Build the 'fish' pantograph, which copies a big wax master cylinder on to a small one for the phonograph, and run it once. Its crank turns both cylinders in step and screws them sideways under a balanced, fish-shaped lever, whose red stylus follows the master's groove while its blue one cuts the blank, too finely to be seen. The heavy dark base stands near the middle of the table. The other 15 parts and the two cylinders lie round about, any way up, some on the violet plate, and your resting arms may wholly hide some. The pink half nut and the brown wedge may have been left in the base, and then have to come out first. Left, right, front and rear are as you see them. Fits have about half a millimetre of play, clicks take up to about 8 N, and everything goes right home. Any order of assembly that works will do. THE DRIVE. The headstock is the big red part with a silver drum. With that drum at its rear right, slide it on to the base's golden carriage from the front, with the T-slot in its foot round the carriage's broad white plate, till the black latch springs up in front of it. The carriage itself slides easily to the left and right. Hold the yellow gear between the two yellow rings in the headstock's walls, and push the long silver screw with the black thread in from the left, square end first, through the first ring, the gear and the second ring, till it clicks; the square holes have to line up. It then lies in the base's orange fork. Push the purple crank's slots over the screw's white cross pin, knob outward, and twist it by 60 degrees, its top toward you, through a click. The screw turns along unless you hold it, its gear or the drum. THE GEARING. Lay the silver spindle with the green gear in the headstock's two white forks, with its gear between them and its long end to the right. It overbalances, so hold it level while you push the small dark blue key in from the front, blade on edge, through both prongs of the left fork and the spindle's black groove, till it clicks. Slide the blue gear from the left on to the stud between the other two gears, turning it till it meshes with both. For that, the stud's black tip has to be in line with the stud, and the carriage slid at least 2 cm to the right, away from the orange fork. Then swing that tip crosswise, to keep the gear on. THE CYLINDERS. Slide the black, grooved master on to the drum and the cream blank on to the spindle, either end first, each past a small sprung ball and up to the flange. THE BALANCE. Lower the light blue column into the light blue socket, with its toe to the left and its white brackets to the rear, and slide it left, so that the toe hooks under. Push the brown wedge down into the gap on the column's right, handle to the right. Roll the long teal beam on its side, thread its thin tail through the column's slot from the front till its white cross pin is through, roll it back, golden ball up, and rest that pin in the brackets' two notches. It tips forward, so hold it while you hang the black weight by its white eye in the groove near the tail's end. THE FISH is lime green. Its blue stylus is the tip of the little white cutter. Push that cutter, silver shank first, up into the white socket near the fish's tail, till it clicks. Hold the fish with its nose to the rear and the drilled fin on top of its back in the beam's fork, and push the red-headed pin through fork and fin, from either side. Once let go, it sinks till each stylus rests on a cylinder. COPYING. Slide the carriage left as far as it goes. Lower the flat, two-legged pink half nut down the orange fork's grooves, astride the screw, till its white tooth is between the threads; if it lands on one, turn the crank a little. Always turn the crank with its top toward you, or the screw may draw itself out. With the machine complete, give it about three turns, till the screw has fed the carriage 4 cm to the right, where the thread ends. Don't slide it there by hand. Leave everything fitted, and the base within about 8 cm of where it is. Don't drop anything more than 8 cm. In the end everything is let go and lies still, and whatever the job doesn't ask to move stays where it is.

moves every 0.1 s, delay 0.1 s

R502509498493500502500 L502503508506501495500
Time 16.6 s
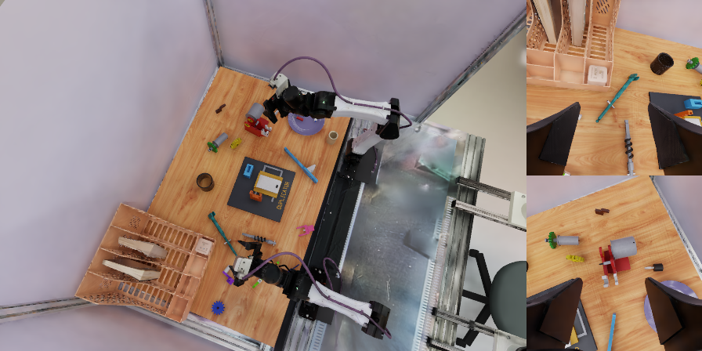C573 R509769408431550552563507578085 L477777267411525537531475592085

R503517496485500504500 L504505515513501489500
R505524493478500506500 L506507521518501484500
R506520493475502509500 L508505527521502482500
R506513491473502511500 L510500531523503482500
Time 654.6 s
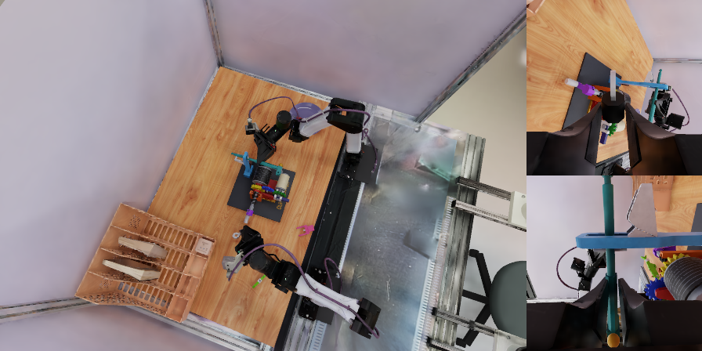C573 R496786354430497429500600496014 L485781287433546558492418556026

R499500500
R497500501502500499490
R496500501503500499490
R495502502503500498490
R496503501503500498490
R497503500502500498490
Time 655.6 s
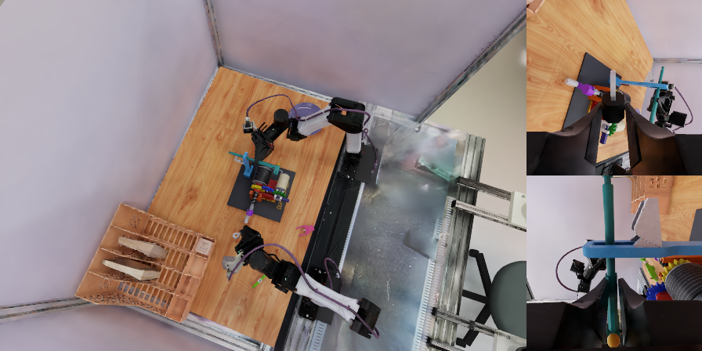C573 R494785355430499429500600498014 L485781287433546558492418556026

R496506503
R496507503
R495506502
R495506502
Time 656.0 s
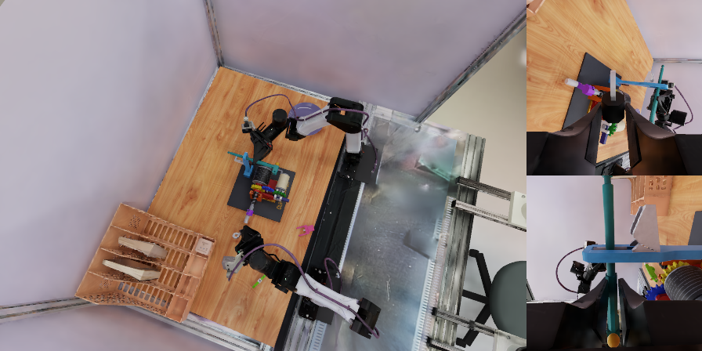C573 R493785355430499429500600498014 L485781287433546558492418556026

R495504503
R496504503
R497504503
R498504502
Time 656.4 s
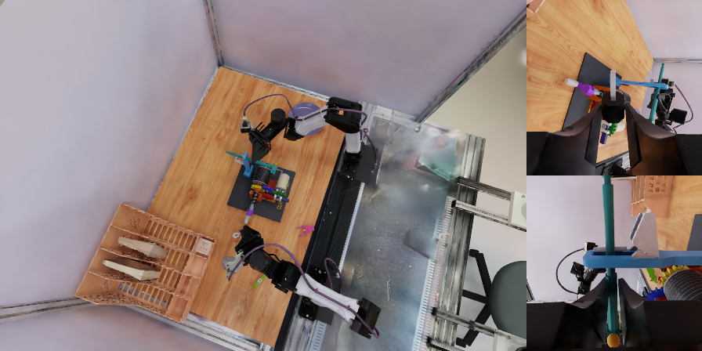C573 R491785355430499429500600499014 L485781287433546558492418556026

R499505502
R500505502
R500505502
R500505502
R500505502
R500504502
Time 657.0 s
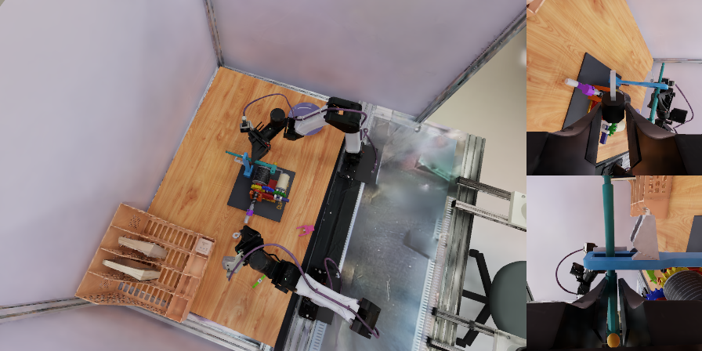C573 R491785355430499429500600499014 L485781287433546558492418556026

R500503501
R500502501
hold
hold
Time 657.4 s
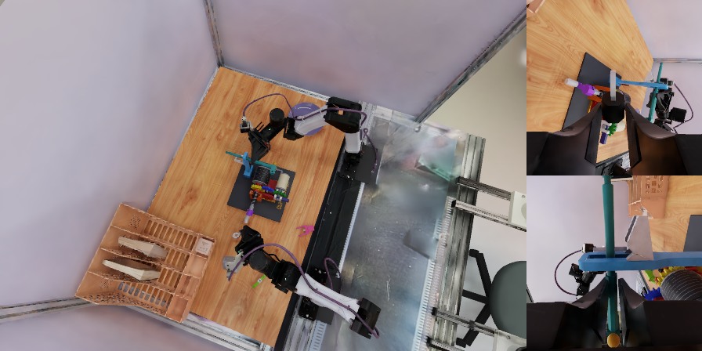C573 R491786356429501429501600499014 L485781287433546558492418556026

hold
R500499500507500498490
R500499500514500495490
R500498500520500493490
R503493500524500494490
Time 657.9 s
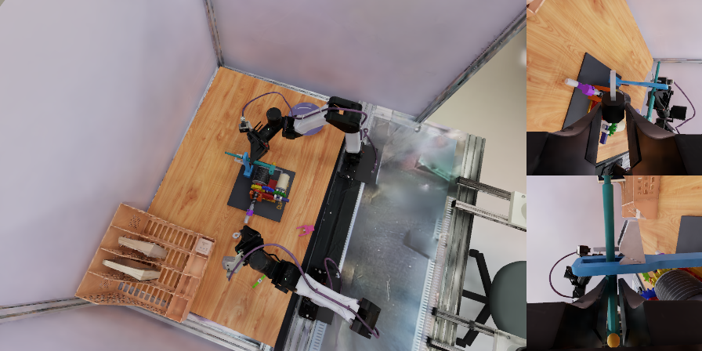C573 R490788356430507429505600505014 L485781287433546558492418556026

R505495499525500493490
R506504498526500490490
R508511497526500488490
R510513496527500487490
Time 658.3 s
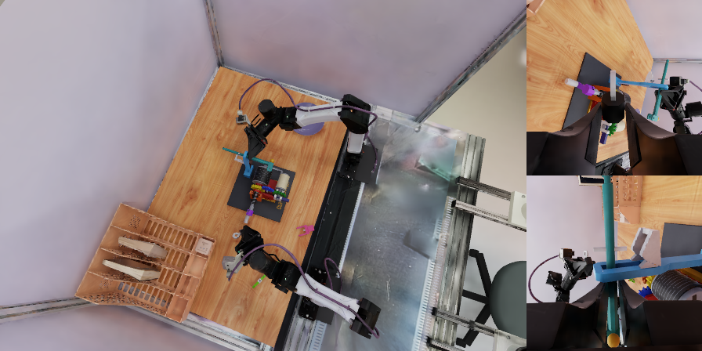C573 R488784358430525433508596527014 L485781287433546558492418556026

R510511496528501488490
R510509497528501489490
R510508498528501489490
R510509499528501489490
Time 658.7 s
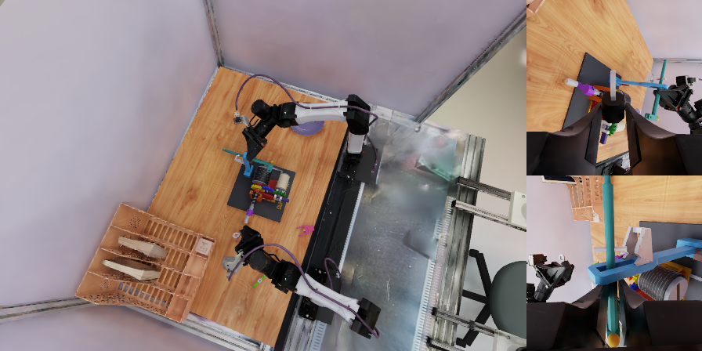C573 R488785357434547442516585550014 L485781287433546558492418556026

R510511499528501488490
R510515499527501487490
R510519500527501486490
R510518501527501486490
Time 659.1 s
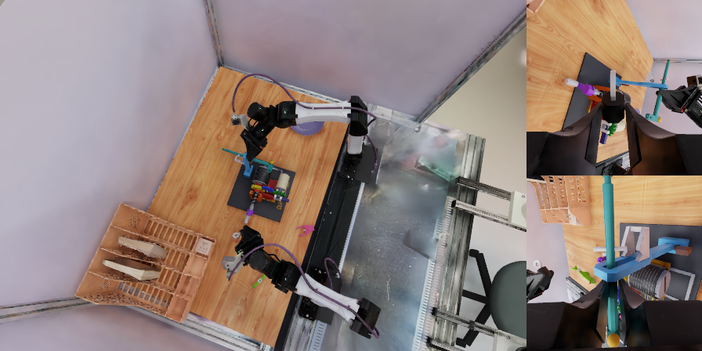C573 R488784357437564456521569569014 L485781287433546558492418556026

R510516502527501487490
R510513502528501487490
R511512502528501488490
R511511502528501488490
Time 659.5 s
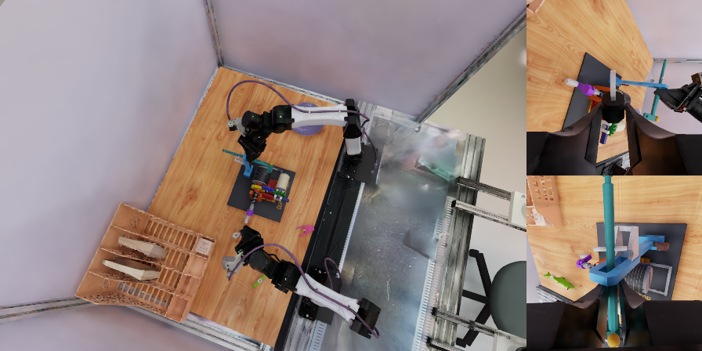C573 R488786357443578474527548584014 L485781287433546558492418556026

R512511503528501488490
R512510503528501487490
R512510503528501487490
R512509502528501487490
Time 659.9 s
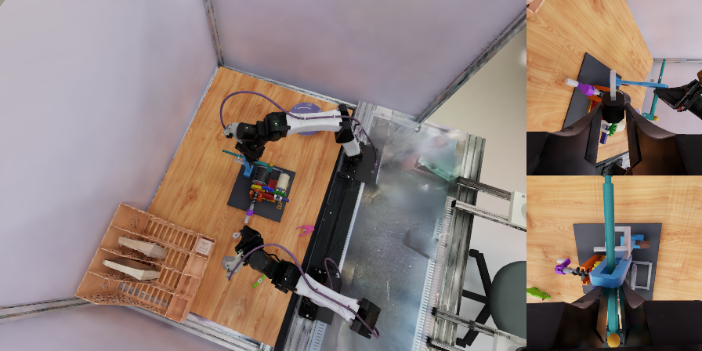C573 R488787357450587494530524592014 L485781287433546558492418556026

R512511502521501490490
R512513502514501493490
R511512502508500496490
R509512501505500497490
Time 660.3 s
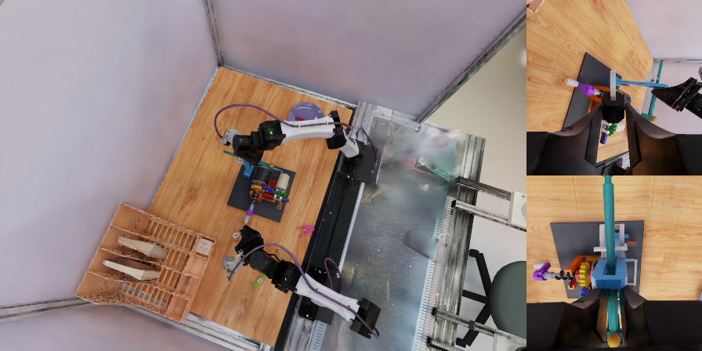C573 R489789357457590509532505595014 L485781287433546558492418556026

R508511500504500498490
R505506500504500500490
R504503500503500501490
R504503500503500501490
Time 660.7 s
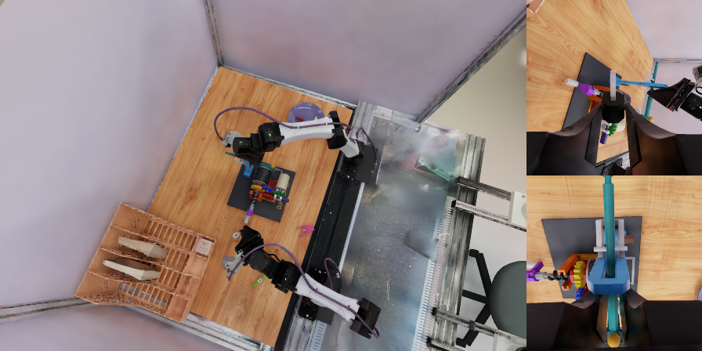C573 R490792358459591511532503595014 L485781287433546558492418556026

R504503500503500501490
R504502499503500500490
R504502500503500500490
R504502500503500500490
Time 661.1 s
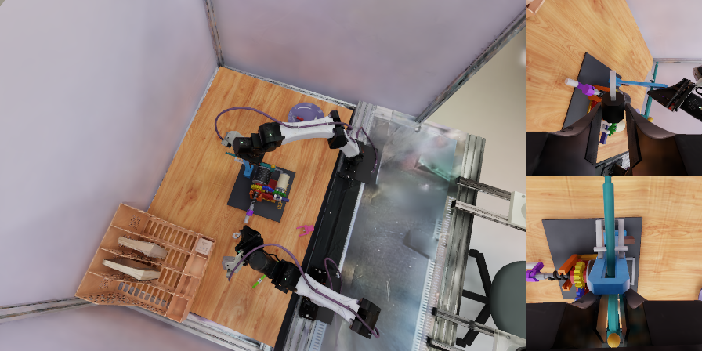C573 R490792358459591510532503595014 L485781287433546558492418556026

R504502500503500500490
R503502500
hold
hold
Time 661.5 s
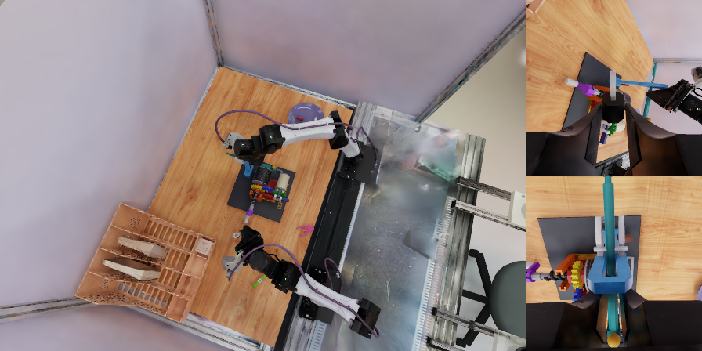C573 R491793357459590513531501595014 L485781287433546558492418556026

hold
R500498501
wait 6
L492484515501503503490
L484469531502507506490
L476454547504510510490
L472443557507512514490
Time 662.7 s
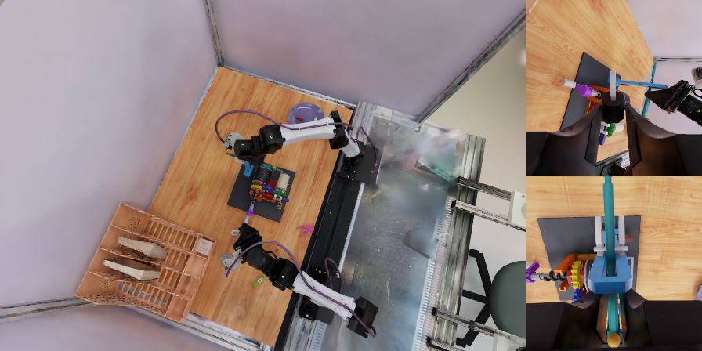C573 R491793357459590513531501595014 L483780291435547560493418556026

L470441558509513517490
L468443558510515518490
L470450553509515518490
L474454548509515518490
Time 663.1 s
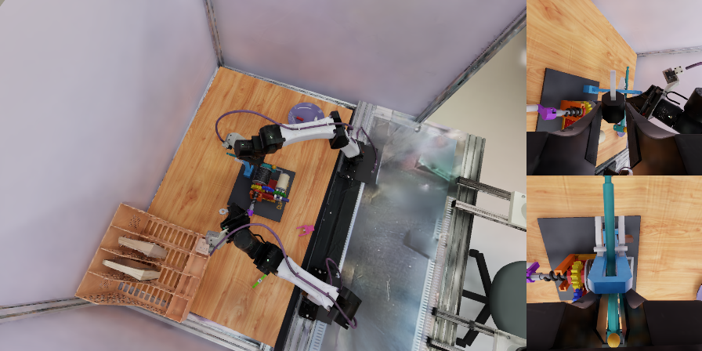C573 R491793357459590513531501595014 L472767308438536569507414551026

L479458544508515518490
L487464533507512515490
L487465534507513516490
L486467536507514517490
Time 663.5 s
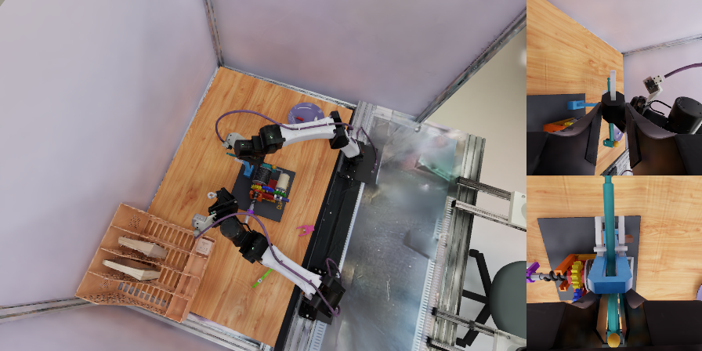C573 R491793357459590513531501595014 L464761319442526577520413544026

L482467541507515519490
L481470545508516521490
L483473546508516522490
L487473540508515521490
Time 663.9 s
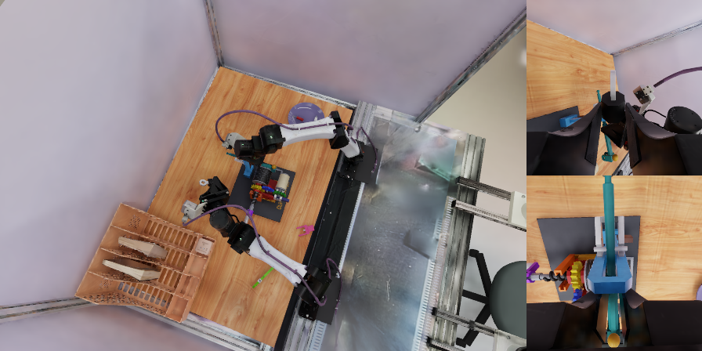C573 R491793358459590513531500595014 L457758329449516584534413537026

L488474541508516523490
L487476541509517524490
L491477535508514522490
L493486536508515523490
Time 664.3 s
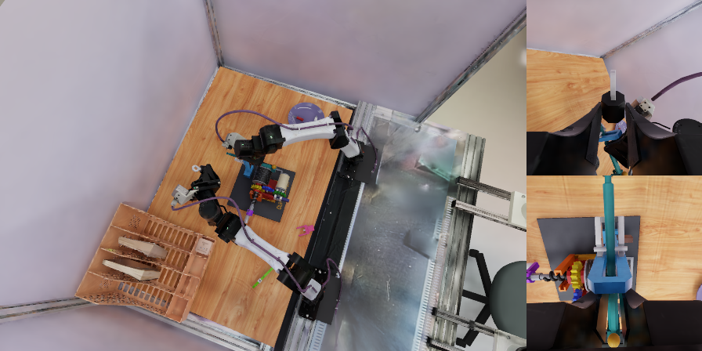C573 R491793358459590513531500595014 L450756340458504591550418526026

L495491537508516525490
L494494541509517528490
L495501541509518530490
L500510537509517530490
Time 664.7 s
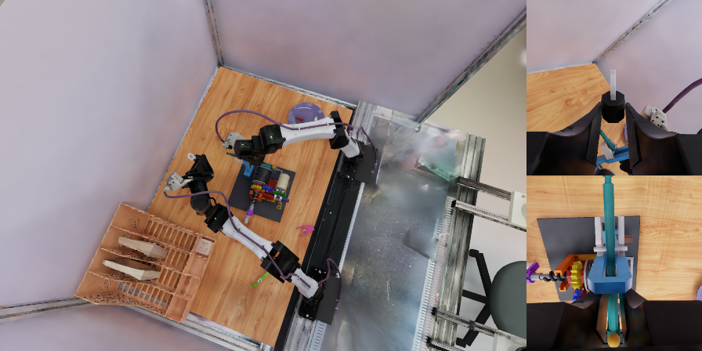C573 R491793358459590513531500595014 L445759351471492595566426514026

L503513533509517531490
L508517529509516531490
L511519526509516532490
L512509518508512525490
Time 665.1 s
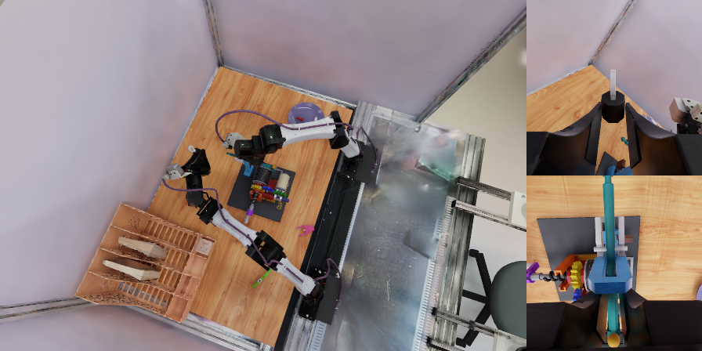C573 R491793358459590513531500595014 L442769360489481598582442498026

L514512514507511524490
L516516512507510524490
L514511511507508523490
L517521511507508522490
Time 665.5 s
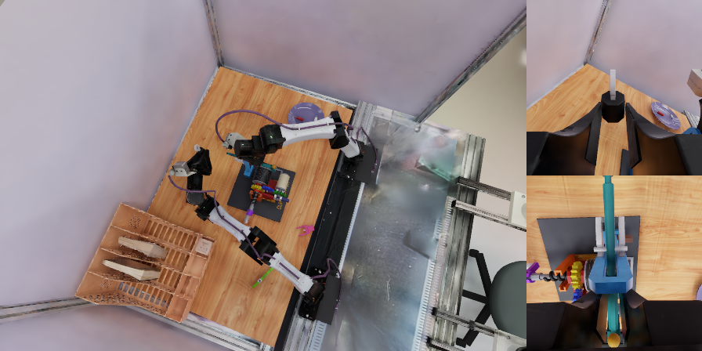C573 R491793358459590513531500595014 L445777364505475597590460485026

L521528511506508520490
L522528510506508520490
L524527510506507519490
L524521510506506517490
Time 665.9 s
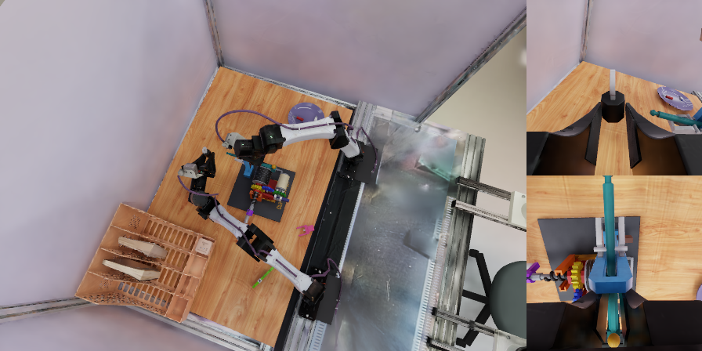C573 R491793358459590513531501595014 L449788366517473595594475476026

L522514509506504515490
L519511508506503513490
L513509507504501508490
L510514506502501505490
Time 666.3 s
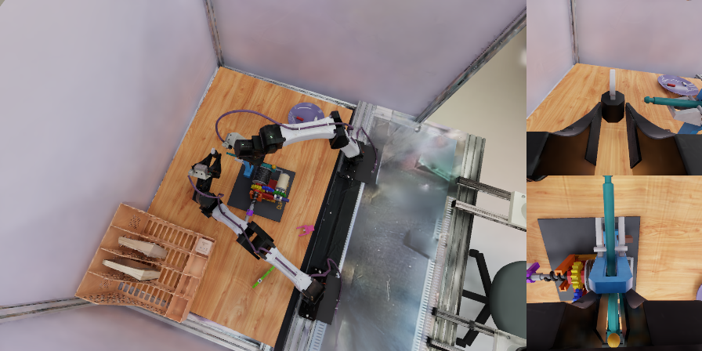C573 R491793358459590513531501595014 L455792367527471592595490469026

L509517506
L508519506500500501490
L509521507
L509516507500500501490
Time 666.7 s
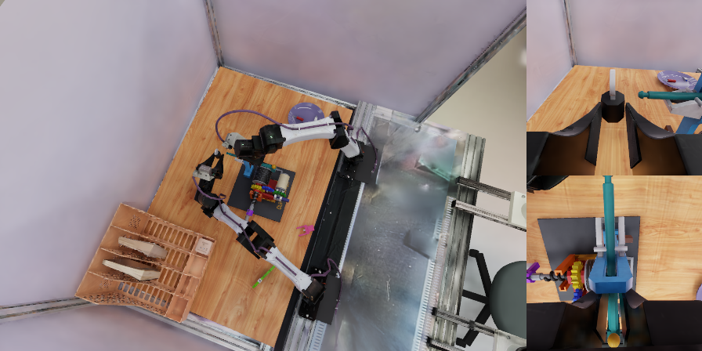C573 R491793358459590513531501595014 L458794367530471591594495468026

L509516507
L508514507500500501490
L506513507
L504510507
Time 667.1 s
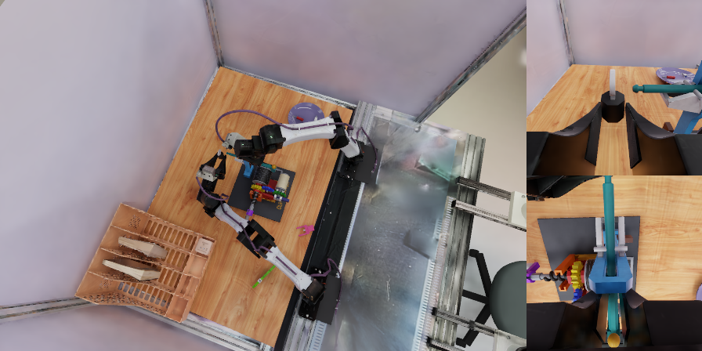C573 R491793358459590513531501595014 L460796368531471590594497466026

L502510506
L501511506499498498490
L500510506498498497490
L499509505499498497490
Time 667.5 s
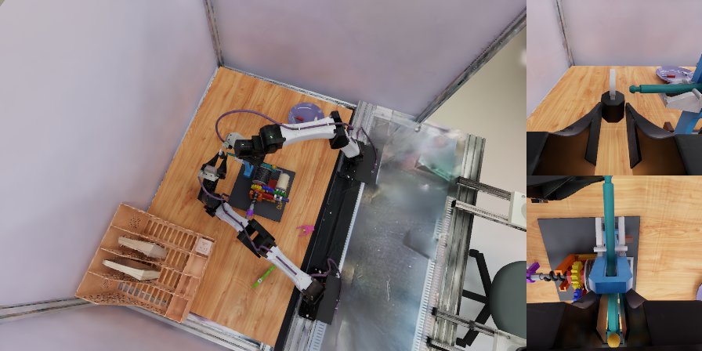C573 R491793358459590513531500595014 L461797368532471590594499466026

L497504503499498497490
L495500501500498497490
L494498500
L495497500
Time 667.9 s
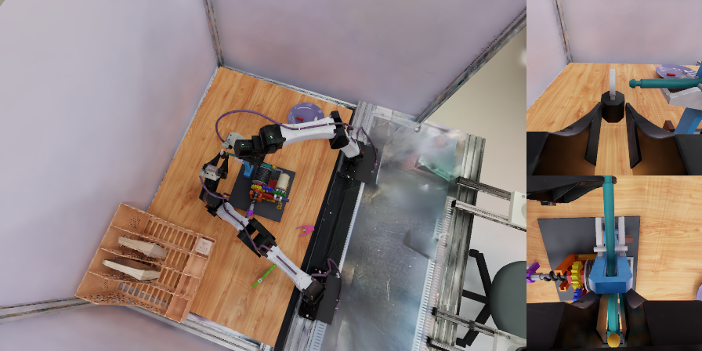C573 R491793358459590513531501595014 L462799369532472591594498466026

L497498499
L498497499
L499496499
L499496499
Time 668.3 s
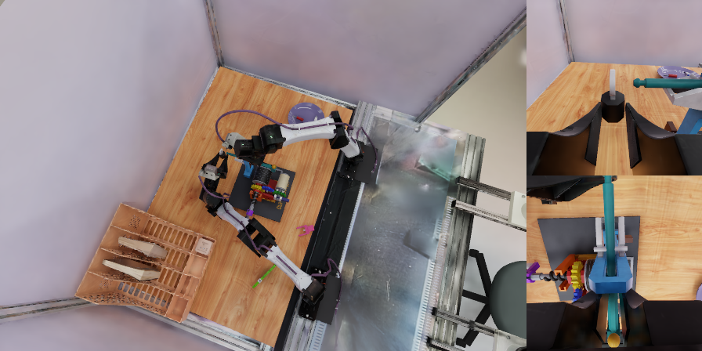C573 R491793358459590513531501595014 L461800370530471591594496467026

L499496499
L499496499
L499496499
L500496499
L500497499
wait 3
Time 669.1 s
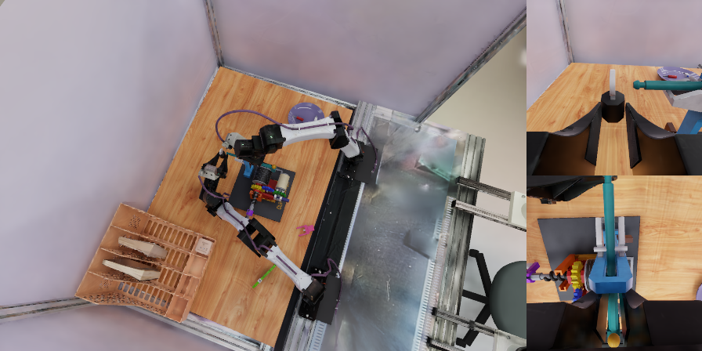C573 R491793358459590513531501595014 L461799370530471591594496467026

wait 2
L503500499
L506500498500500502490
L509501497
L510502495501499502490
L510494495502499503490
L509481496504499506490
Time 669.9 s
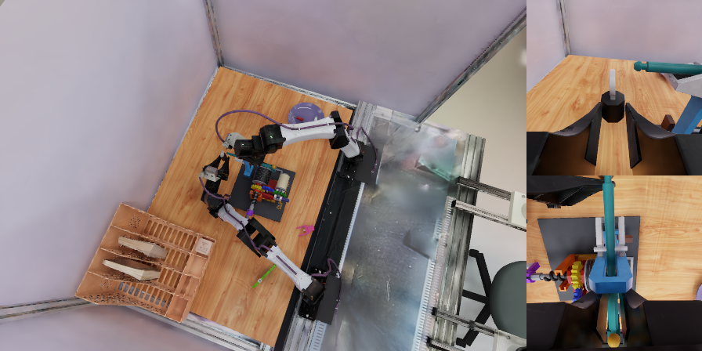C573 R491792358459590513531501595014 L462806369529473592594491468026

L508471497505499507490
L508467498506499508490
L508467499506499508490
L507471499505499507490
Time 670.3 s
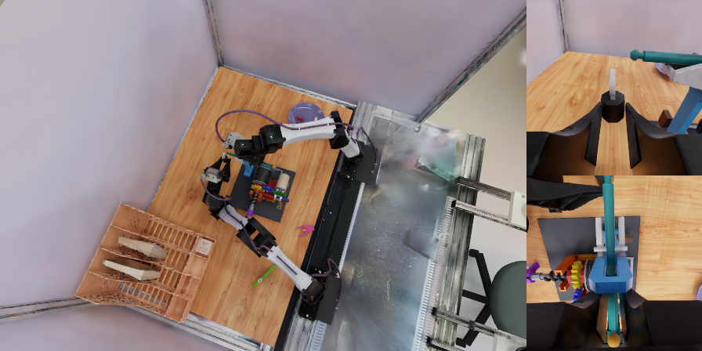C573 R491792358459590513531501595014 L463806368529474592594490468026

L506475500505499506490
L506476500504499505490
L506476500504499506490
L506476501504499505490
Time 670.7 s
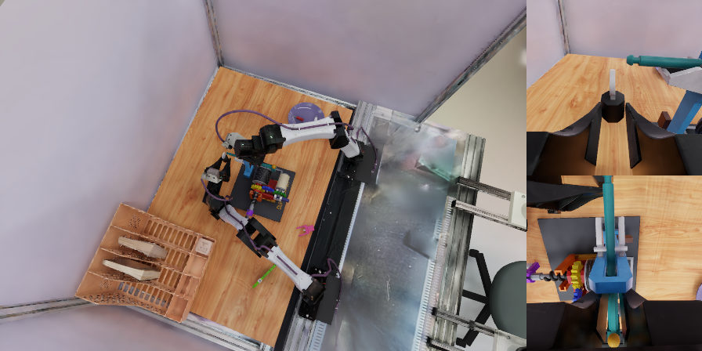C573 R491792358459590513531501595014 L464806367529473592594492468026

L505476501504499505490
L504480501504500505490
L503490501502500503490
hold
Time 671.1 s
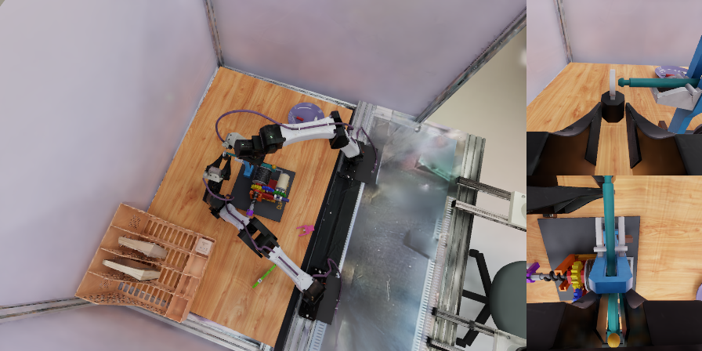C573 R491792358459590513531501595014 L465798368530471591595498468026

L499508500
L499508500
L499507500
L499507500
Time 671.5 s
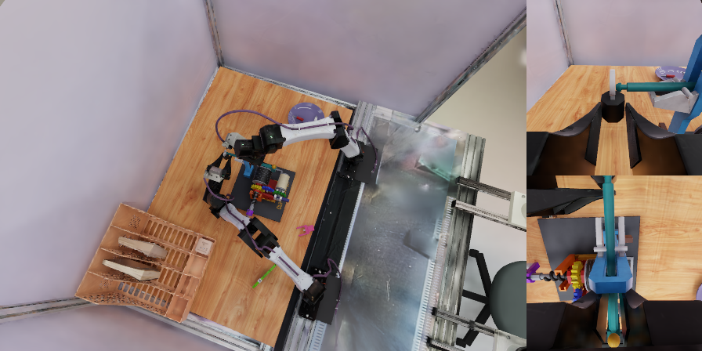C573 R491792358459590513531501595014 L465798368530471591595499468026

L499507500
L499506500
L499506500
L499506500
L499506500
L499505500
L499505500
L499505500
L499504500
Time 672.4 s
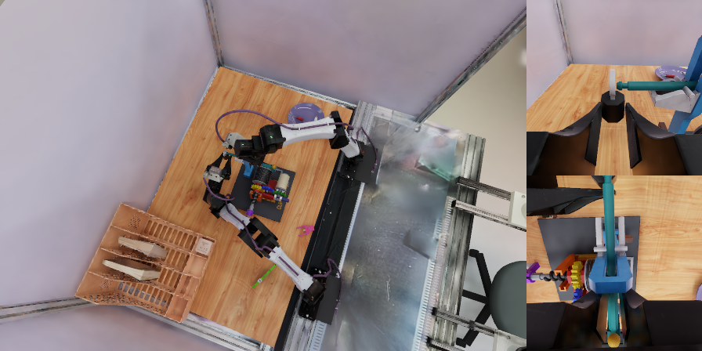C573 R491792358459590513531501595014 L465798368530471591595498468026

L500504500
L500505501
L501506502
L501508503
L502509503
L502509503
L501507503
L502506503
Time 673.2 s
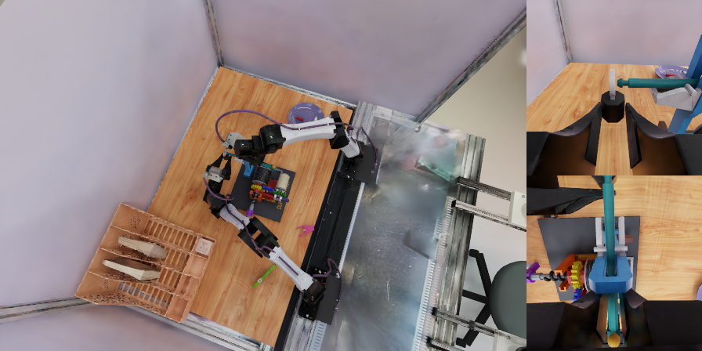C573 R491792358459590513531501595014 L465799368530472591595498468026

L502505503
L501504503
L501501503
L500498502
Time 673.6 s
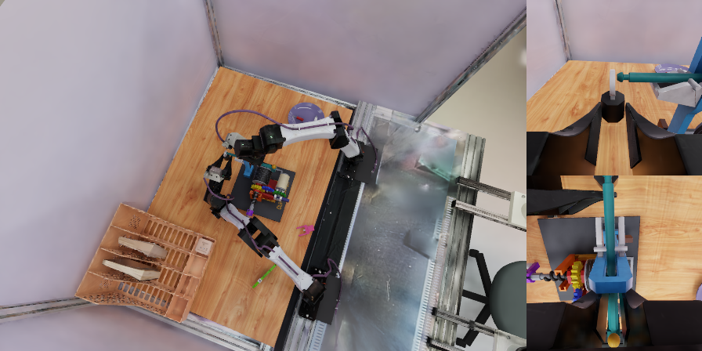C573 R491792358459590513531501595014 L465802368530472591595496468026

L499495501
L499492500
L499493500
L499495500
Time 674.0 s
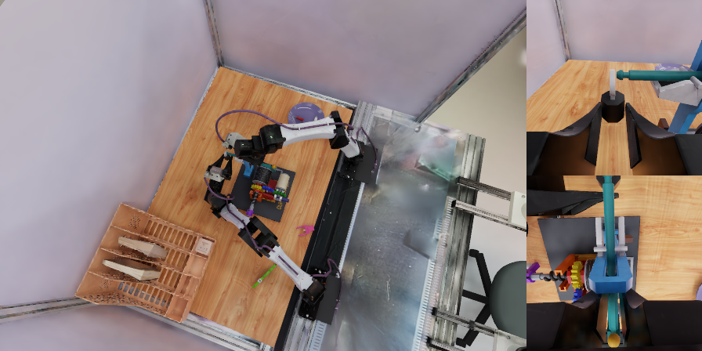C573 R491792358459590513531501595014 L466802369530472591595497468026

L499495500
L500496499
hold
hold
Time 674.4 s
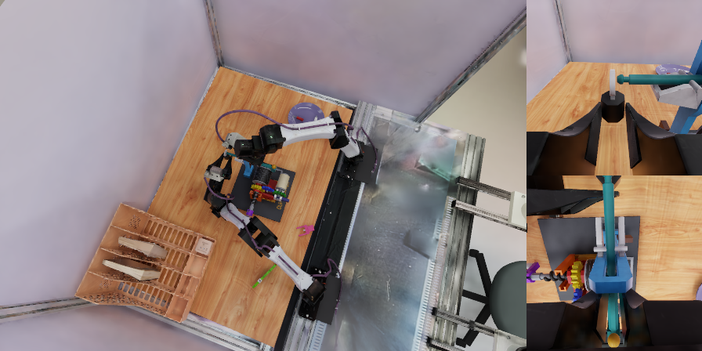C573 R491792358459590513531501595014 L465801369530471591595498468026

hold
R500500500500500499490
R500500499499500498490
R500500499499500497490
R501503499499500495490
R501510499500500494490
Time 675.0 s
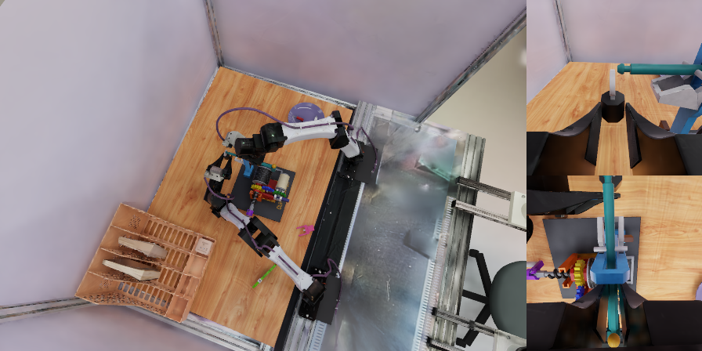C573 R491789357457590512531502595014 L465801369530471591595498468026

R501516499500500493490
R501521500501500493490
R500520500501500494490
R499516500501500495490 L500497500
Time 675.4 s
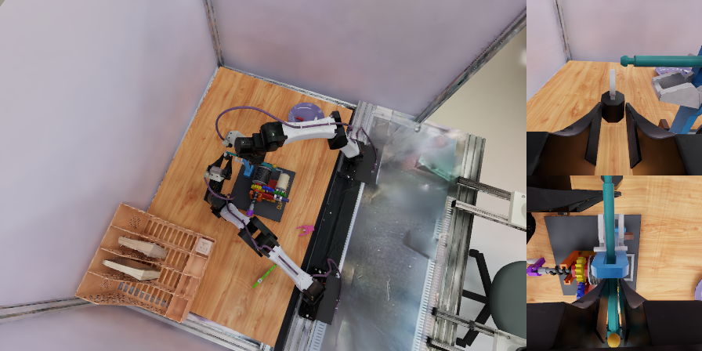C573 R492789357459591511531502595014 L466802369530472591595497468026

R500510500 L500496500
R500505501 L500496500
L500496500
L500496500
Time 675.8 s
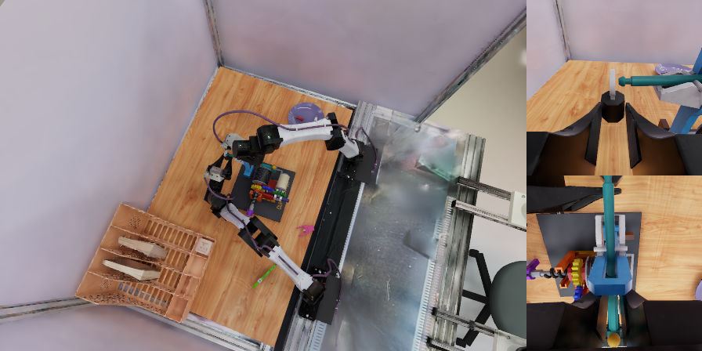C573 R492792357463592512531500595014 L466802369530472591595497468026

L500496500
L500497500
L500497500
L500496500
L500497500
L500497500
L501496499
L502496498
L503496497
L503497496
L503497497
L502498498
L501499498
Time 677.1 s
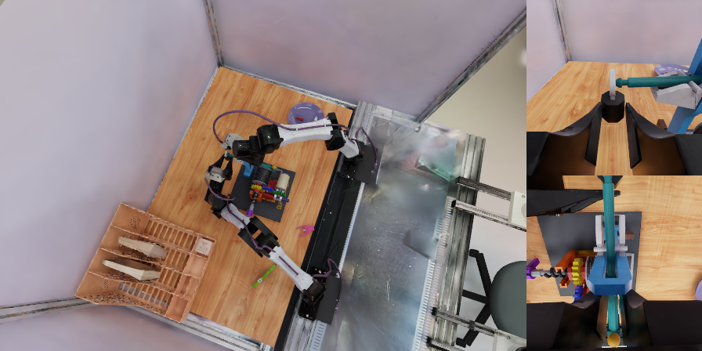C573 R492792357463592512531500595014 L466801368530472591595498468026

hold
hold
hold
hold
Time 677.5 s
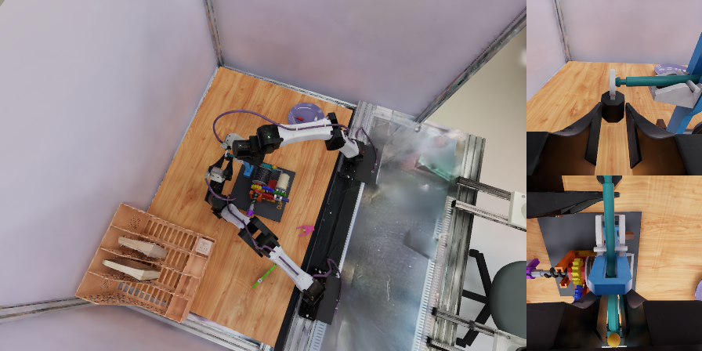C573 R492792357463592512531500595014 L466801368530472591595497468026

hold
hold
hold
hold
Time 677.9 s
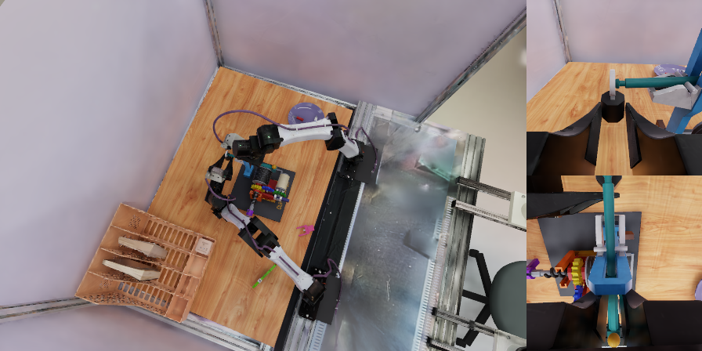C573 R492792357463592512531500595014 L467801368530471591595498468026

hold
L501500499
L502500499
L503500499
L504499499
L504499499
L505499499
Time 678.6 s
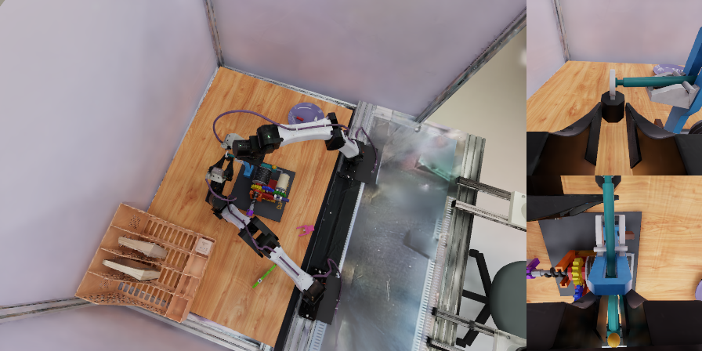C573 R492792357463592512531500595014 L467801367530472591595497468026

L505500499
L506499500
L505499500
L504499501
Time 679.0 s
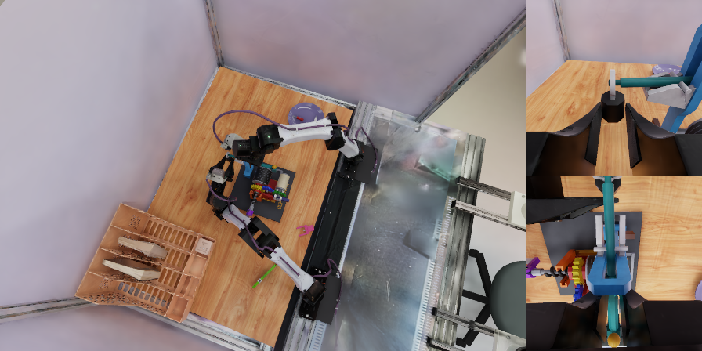C573 R492792357463592511530500595014 L468801367529472591595496469026

L504499501
L503499501
L503500501
L503499501
L503499501
